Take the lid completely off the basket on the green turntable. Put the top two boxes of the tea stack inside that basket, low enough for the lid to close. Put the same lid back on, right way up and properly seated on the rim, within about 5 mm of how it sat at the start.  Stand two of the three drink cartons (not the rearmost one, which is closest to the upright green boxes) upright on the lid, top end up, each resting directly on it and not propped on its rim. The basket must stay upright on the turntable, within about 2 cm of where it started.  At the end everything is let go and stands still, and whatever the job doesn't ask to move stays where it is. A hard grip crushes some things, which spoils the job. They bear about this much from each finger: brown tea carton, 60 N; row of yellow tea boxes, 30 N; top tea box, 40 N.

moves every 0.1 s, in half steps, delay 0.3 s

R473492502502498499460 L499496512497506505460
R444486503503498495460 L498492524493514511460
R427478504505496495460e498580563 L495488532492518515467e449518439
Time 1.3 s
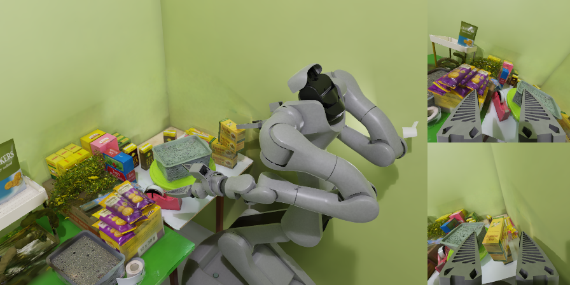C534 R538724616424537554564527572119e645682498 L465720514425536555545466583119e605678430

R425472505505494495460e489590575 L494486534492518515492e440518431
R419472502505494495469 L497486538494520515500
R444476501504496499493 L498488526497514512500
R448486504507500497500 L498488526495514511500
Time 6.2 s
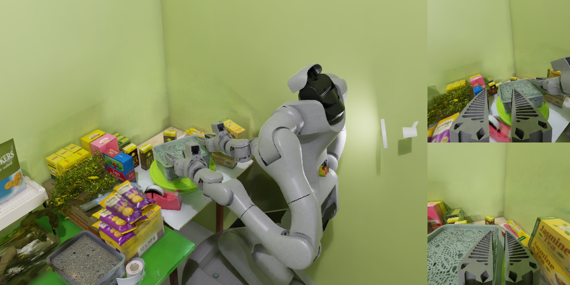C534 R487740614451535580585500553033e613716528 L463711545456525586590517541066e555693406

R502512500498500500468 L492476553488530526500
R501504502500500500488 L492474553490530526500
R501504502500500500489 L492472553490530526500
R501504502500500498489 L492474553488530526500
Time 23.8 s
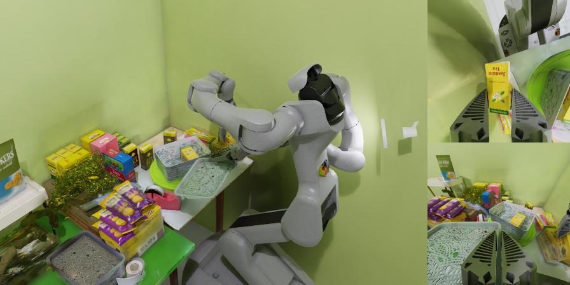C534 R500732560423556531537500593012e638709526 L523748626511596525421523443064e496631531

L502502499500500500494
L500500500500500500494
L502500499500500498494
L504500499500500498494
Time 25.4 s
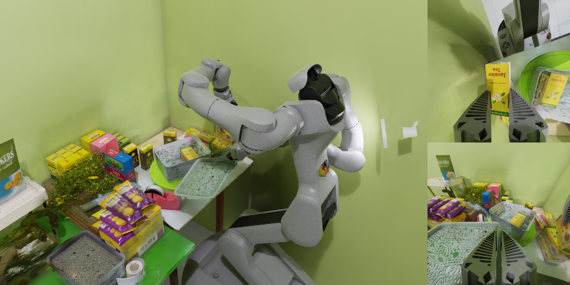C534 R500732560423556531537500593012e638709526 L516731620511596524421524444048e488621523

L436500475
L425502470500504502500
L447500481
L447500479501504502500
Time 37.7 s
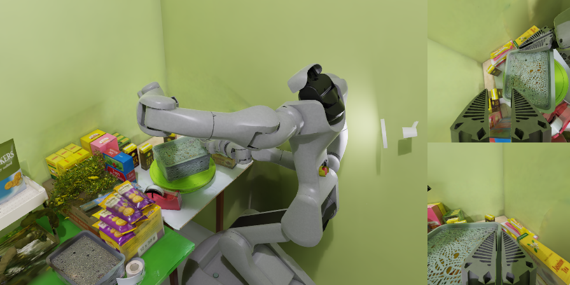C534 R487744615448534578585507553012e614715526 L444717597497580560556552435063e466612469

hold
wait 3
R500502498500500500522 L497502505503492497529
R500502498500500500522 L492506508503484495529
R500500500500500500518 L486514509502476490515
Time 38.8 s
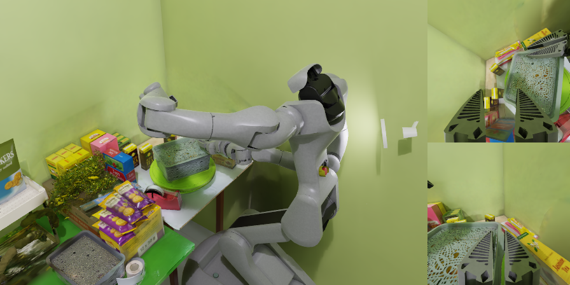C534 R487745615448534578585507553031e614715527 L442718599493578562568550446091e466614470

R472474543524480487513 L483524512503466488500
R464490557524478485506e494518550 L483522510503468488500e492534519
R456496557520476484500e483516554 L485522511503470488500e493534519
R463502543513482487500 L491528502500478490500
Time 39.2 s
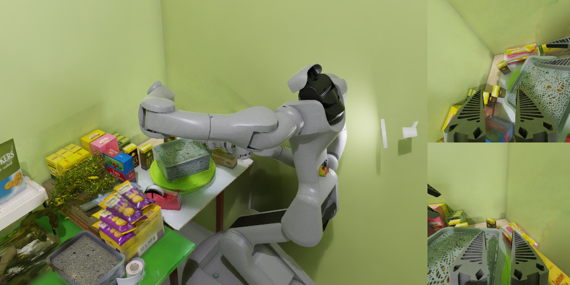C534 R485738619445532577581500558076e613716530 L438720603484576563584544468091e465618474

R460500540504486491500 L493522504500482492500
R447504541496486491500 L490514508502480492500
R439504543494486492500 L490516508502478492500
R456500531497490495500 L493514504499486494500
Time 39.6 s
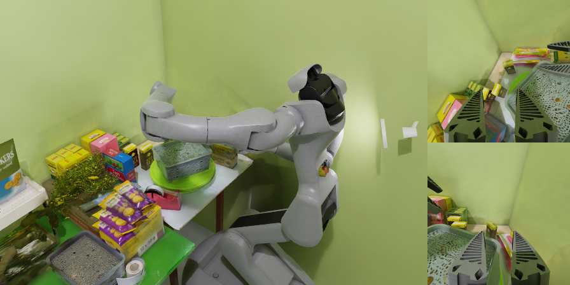C534 R477738629437529572571485568079e611720541 L435723606478576561591538486091e464623478

R454500528493490496500 L495514505499486494500
R443508532487488495500 L492512508502480492500
R435504540485490492500 L492516508502480492500
R453500526491492496500 L495516505501486494500
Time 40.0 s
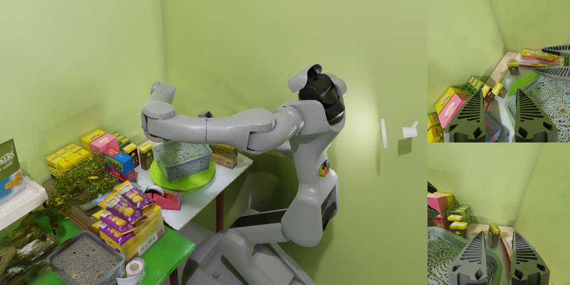C534 R467740636433535565564485575079e602721550 L432724608474576559594534499091e464625481

R451496525490492498500 L494514507501486494500e499524514
R443508532487490495500 L492516508502480492500
R435504540485488494500 L495526505500478490500
R452498528491492496500 L497520503499486494500
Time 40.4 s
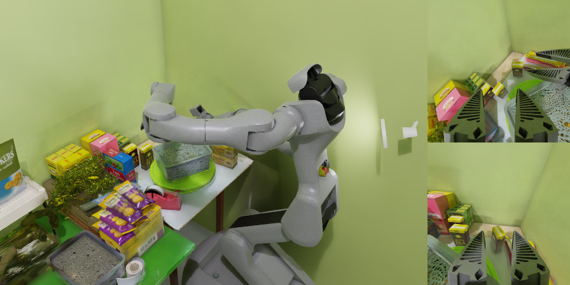C534 R457742642430543557559489580079e590719559 L430726610470576557595529511091e464628484

R458506531491490496500 L494516507501486494500
R451524532485486492500 L491518510502480490500
R451524550486486491500 L491520512504478491500
R466508531493490496500 L496514509503488495500
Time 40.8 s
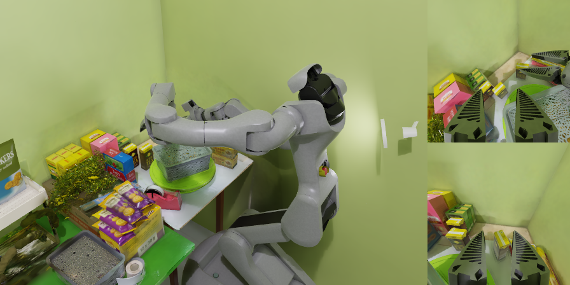C534 R447744647428551547552495585079e579714570 L428729611466577554594524524091e464632487

R498520524499492498500 L495522511502482492500
R516550512499488498500 L488530516505470489500
R514538509499492498500 L487546520505466487500e513548540
R507516504 L488556516506464485500
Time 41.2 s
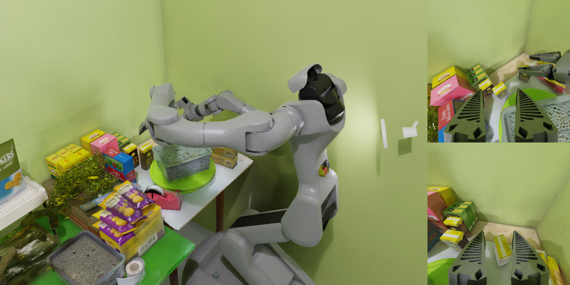C534 R440749654427557537544500590079e571708581 L426732612464578551591518537091e465636491

R497502495 L498564510503470486500
R497500495 L498552510502478490500
R497500495 L498540510504484493500
R497498495 L498530508503488495500
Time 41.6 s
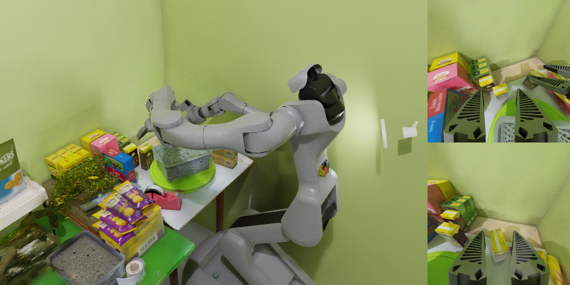C534 R442755656426558533541500591079e574709584 L422740615459580544581509559091e468643498

R497500495 L501520504501492496500
R497500495 L501516506501492496500
L499514506501492496500
L499514504501494496500
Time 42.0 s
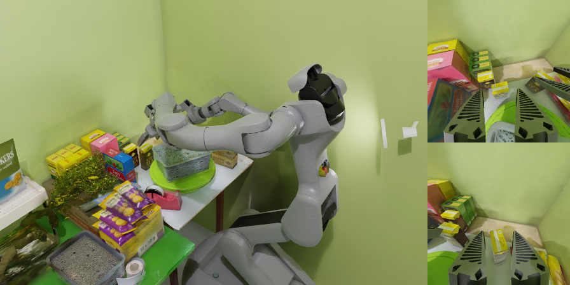C534 R442755655426558533541500591079e574709584 L421747616458581541574505567091e470648503

L499512504502494499500
L501510506502494499500
L501510504
L501510504501496496500
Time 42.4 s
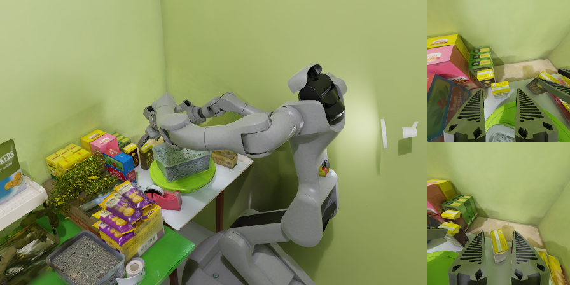C534 R442755655426558533541500591079e574709584 L421750616457582539571503571091e472649505

L501508504
L503504505
L503502505
L503500503
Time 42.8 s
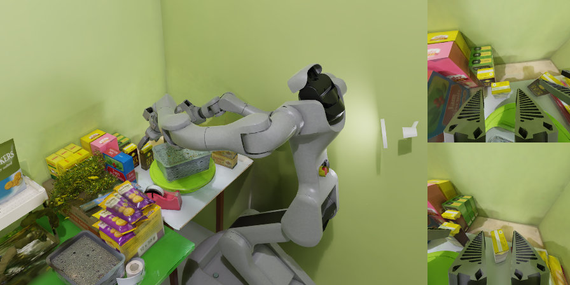C534 R442755655426558533541500591079e574709584 L420752616457582538568502573091e472650507

hold
hold
hold
hold
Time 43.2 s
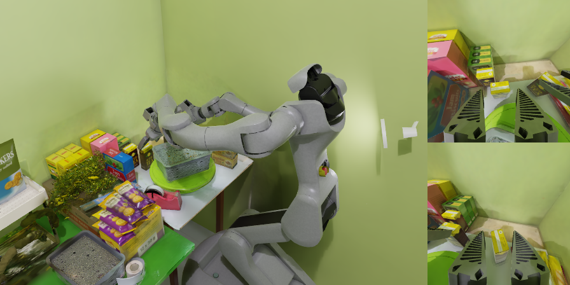C534 R442755655426558533541500591079e574709584 L421752617458582538568501573091e473650507

L493518504502496500500
L488536509501494502500
L491542510500496502500
L495536511500496502500
L495530511
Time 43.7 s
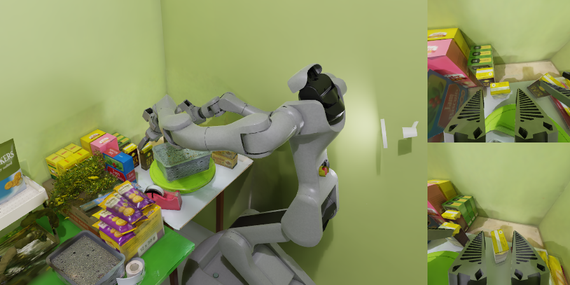C534 R442755655426558533541500591079e574709584 L419754617457582538567500575091e474651508

L498528510
L499514506500502500494
L500504502500502500494
L498500500500502502488
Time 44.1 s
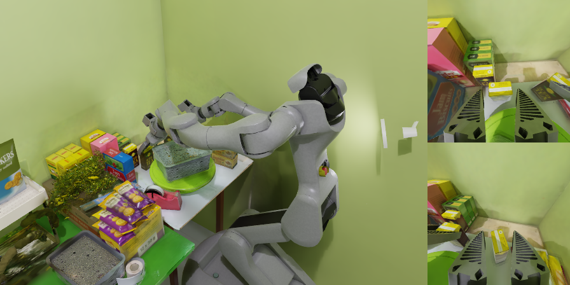C534 R442755655426558533541500591079e574709584 L418762619455582537565501576091e478654514

L498500500500502502488
L497500497498500501488
L497500497498500501488
L502498500500502502488
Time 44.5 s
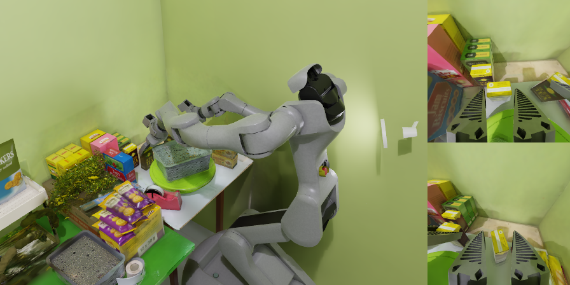C534 R442755655426558533540500591079e574709584 L418763620456582538565500576077e479654515

L498498500500500502488
L494498499500500500488
L498498501500500500494
L501498502500500500494
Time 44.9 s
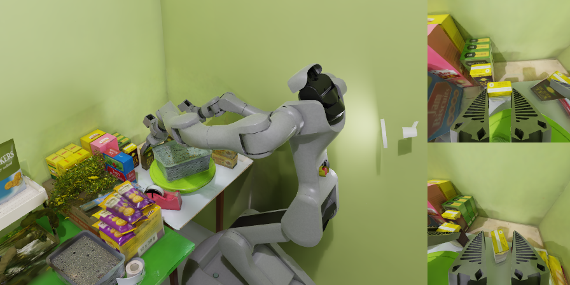C534 R442755655426558533540500591079e574709584 L418763620456582537565501576063e479654515

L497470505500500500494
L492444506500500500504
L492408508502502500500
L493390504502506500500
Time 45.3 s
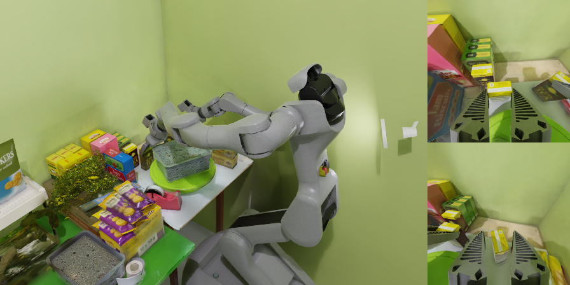C534 R442755655426558533540500591079e574709584 L418762619456582537565501576062e479653515

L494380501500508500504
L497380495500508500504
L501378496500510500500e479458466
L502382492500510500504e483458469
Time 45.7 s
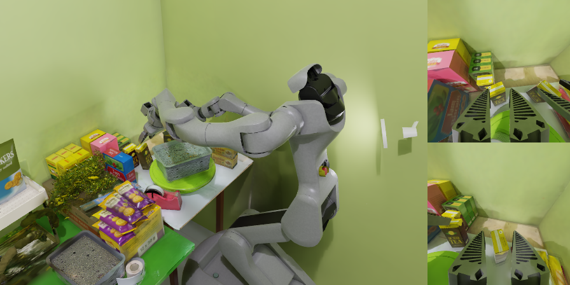C534 R442755655426558533540500591079e574709584 L417745621456581538567501574054e475646511

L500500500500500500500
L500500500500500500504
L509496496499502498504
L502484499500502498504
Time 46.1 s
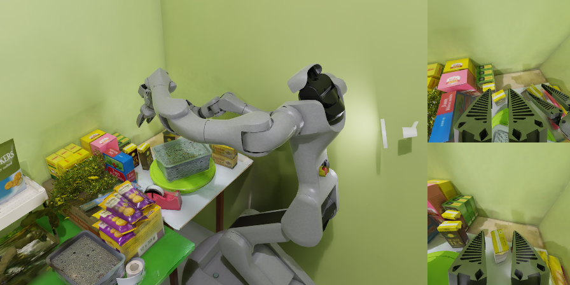C534 R442755655426558533540500591079e574709584 L417724620458581541571501570044e472638506

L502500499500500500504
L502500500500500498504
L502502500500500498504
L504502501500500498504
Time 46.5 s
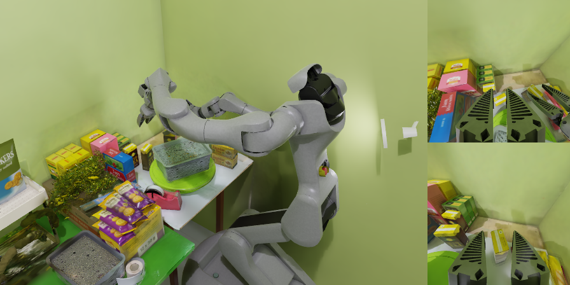C534 R442755655426558533540500591079e574709584 L417724620458581541572502570034e472638506

L506500501500500498504
L502500500500500500504
L500500500500500500504
L500500500500500500504
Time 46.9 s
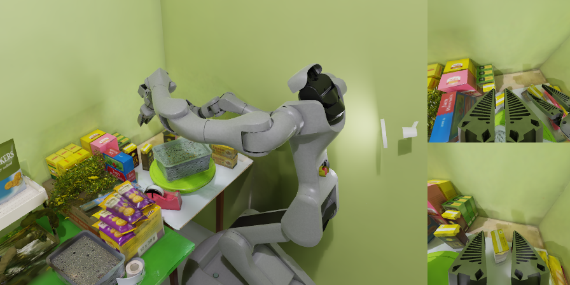C534 R442755655426558533540500591079e574709584 L417724620458581541571501570023e471638506

L499500498500500500504
L499500498500500500504
L500500500500500500504
L500500500500500500504
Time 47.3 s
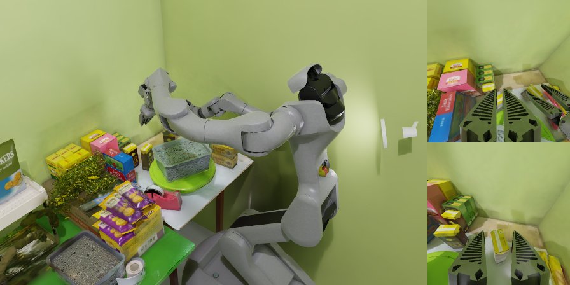C534 R442755655426558533540500591079e574709584 L418724620459581541572501570013e471638506

L500500500500500500504
L500500500500500500504
L500500500500500500504
hold
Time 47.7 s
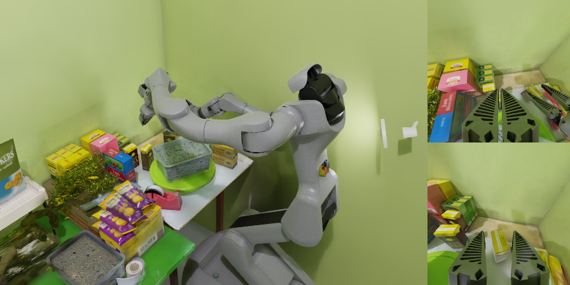C534 R442755655426558533540500591079e574709584 L418724620459581541572501570003e471638506

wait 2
L501516496500508500540
L501530494500514500540
L499550485500522500540
L502558484502526500540
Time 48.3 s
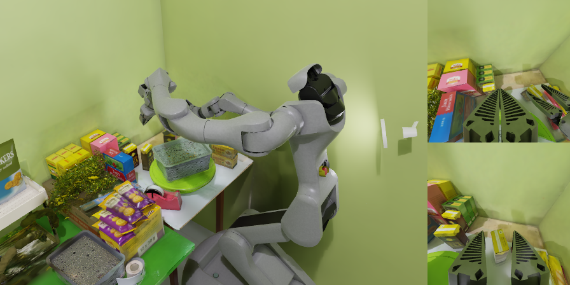C534 R442755655426558533540500591079e574709584 L418724620459581542572501569008e471638505

L501562480500526500540
L500562482500528500530
L499558487502524500516
L497548493502516500506
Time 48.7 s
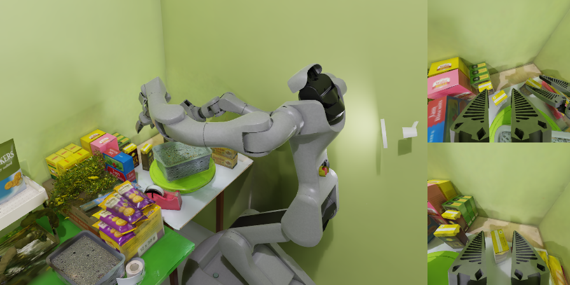C534 R442755655426558533540500591079e574709584 L419733619466581549583500556071e469640501

L499540498502512500500
L496530499502508500500
L496524499
L496522501500504500500
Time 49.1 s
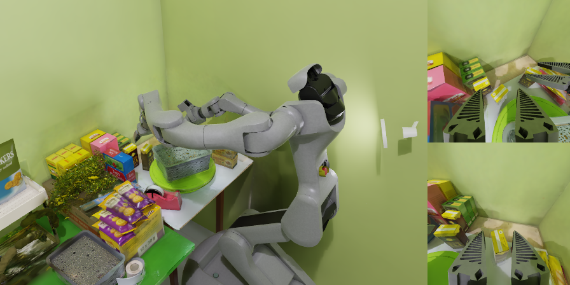C534 R442755655426558533540500591079e574709584 L419744617475580554591500542093e468643498

L499520504
L499514504501504502500e502516500
L501512504e500516498
L504518499
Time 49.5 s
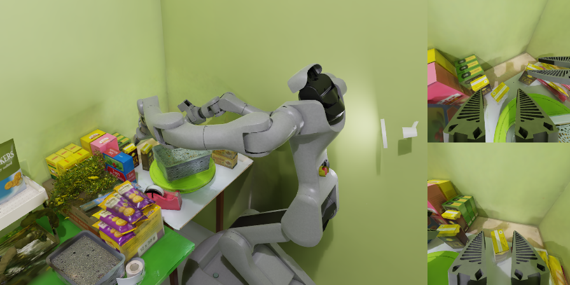C534 R442755655426558533540500591079e574709584 L419748617477580555592500539093e468645499

L500514500
L500512502500504500500
L500510502
L497504503
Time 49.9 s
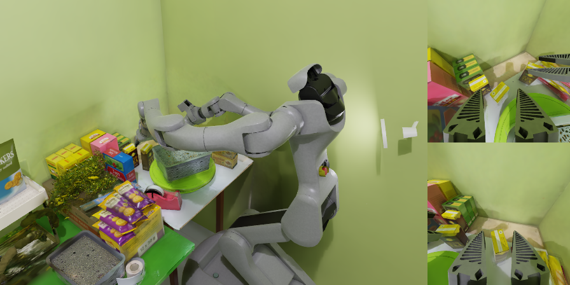C534 R442755655426558533540500591079e574709584 L419751617477580556593500538093e468647499

L497500503
hold
hold
hold
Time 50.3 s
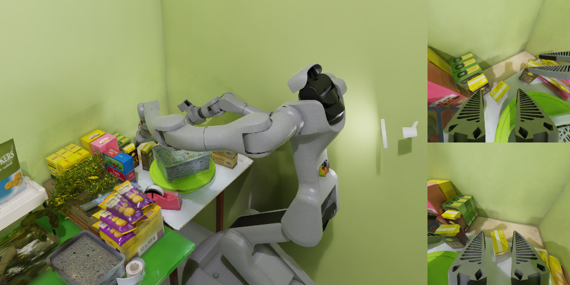C534 R442755655426558533540500591079e574709584 L419752617478580556593500537093e469647500

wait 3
L498514508
L495526511
L500528510
L500524508
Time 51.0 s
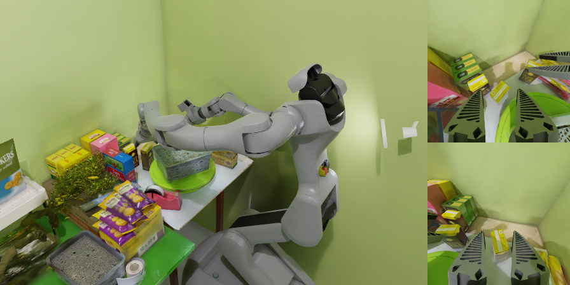C534 R442755655426558533540500591079e574709584 L418753618478580556593500536093e469647501

L501522506
L501520504
L501518502
L501514502
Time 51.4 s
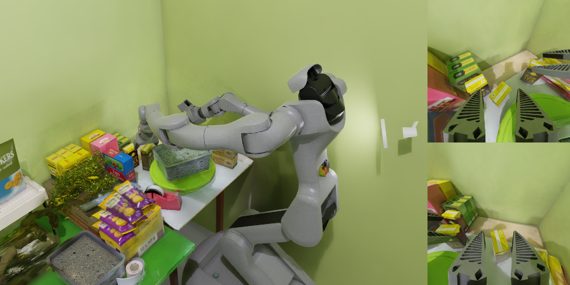C534 R442755655426558533540500591079e574709584 L418757620478580556593501536093e471649505

L501514502
L501514502
L502514500
L502514500
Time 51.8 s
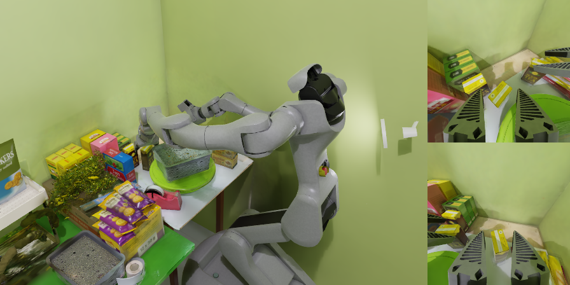C534 R442755655426558533540500591079e574709584 L417760620478580556593500536093e473650508

L500510500
L500506500500500500495
L500504500500500500495
L502504499500500500494
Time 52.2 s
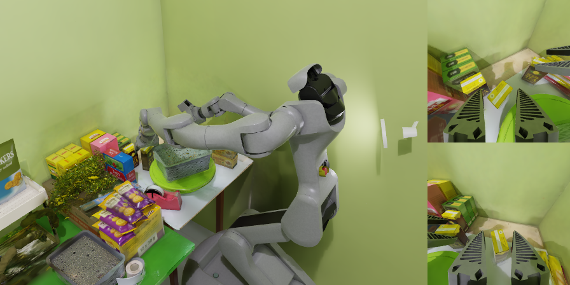C534 R442755655426558533540500591079e574709584 L417762621478580556593500536093e474651509

L502504499500500500494
L499504496500498500494
L499502498500498500494
L502500500500500498494
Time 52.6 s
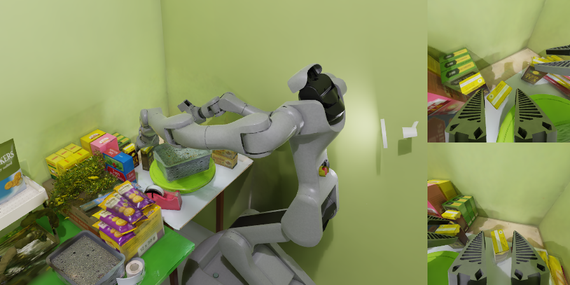C534 R442755655426558533540500591079e574709584 L418762621478579557593501536085e474651510

L502500500500500498494
L501498502500500500494
L501498502500500500494
L502498500500500500494
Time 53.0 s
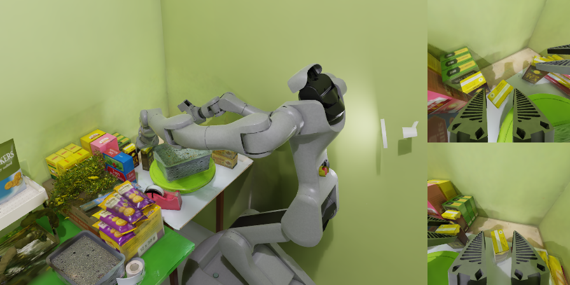C534 R442755655426558533540500591079e574709584 L417762621478580556593500536075e474652509

L502500500500500500494
L500500500500500500494
L500500500500500500494
L500500500500500500494
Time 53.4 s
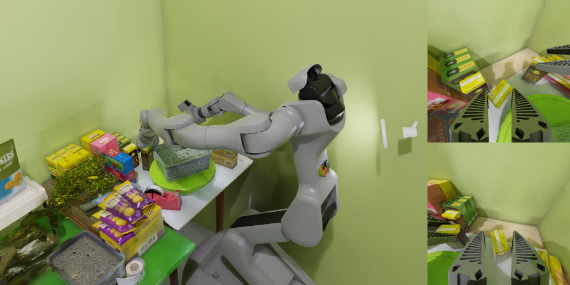C534 R442755655426558533540500591079e574709584 L417762621477579556593501536066e474652509

L500500500500500500495
L500500500500500500495
L500500500500500500507
L500500500500500500494
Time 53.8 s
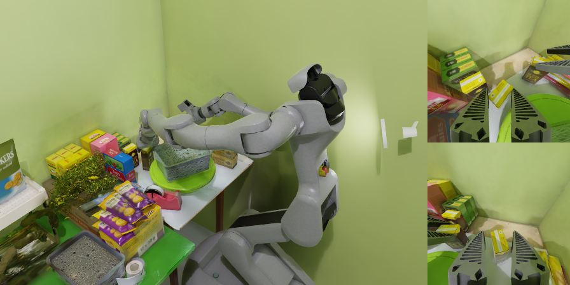C534 R442755655426558533540500591079e574709584 L417762621477579556593501536063e474652509

L500500500500500500495
L500500500500500500494
L500500500500500500494
L500500500500500500495
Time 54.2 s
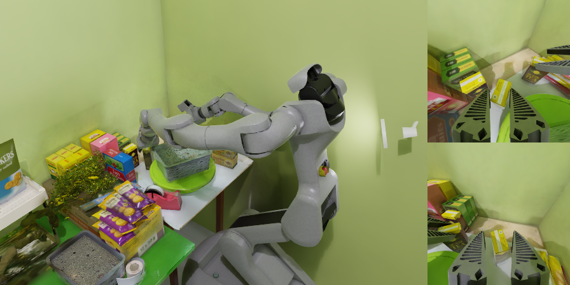C534 R442755655426558533540500591079e574709584 L417762621477579556593501536053e474652509

L500500500500500500494
L500500500500500500494
L500500500500500500494
L500500500500500500494
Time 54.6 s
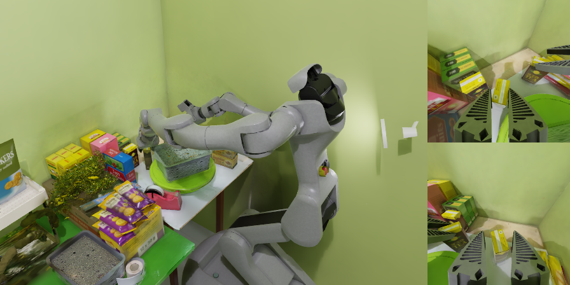C534 R442755655426558533540500591079e574709584 L417762621477579556593501536045e474652509

L500500500500500500494
L500500500500500500494
L500500500500500500495
L500500500500500500495
